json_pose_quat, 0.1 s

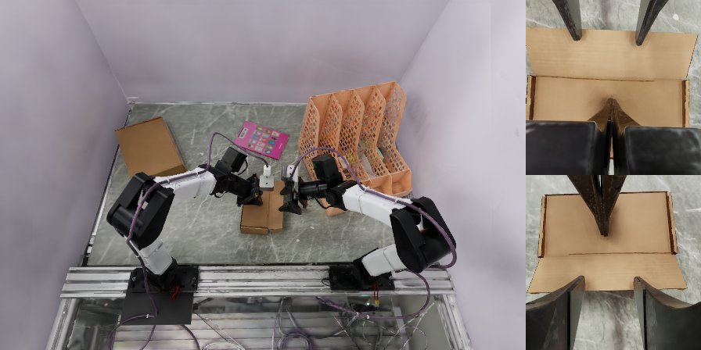R 239 -59 87, 9 87 -49, 99 -10 0, 56. L 239 13 69, -7 -79 -60, -100 7 3, 0. Camera -186 43 943, 52 -4 -85, -1 -100 4
{"right": {"position": [0.239, -0.059, 0.087], "rotation": [0.337, -0.640, -0.578, -0.378], "gripper": 0.056}, "left": {"position": [0.239, 0.013, 0.069], "rotation": [0.333, 0.615, -0.651, 0.294], "gripper": 0.000}}

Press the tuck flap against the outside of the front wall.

{"right": {"position": [0.234, -0.064, 0.066], "rotation": [0.344, -0.638, -0.580, -0.372]}}
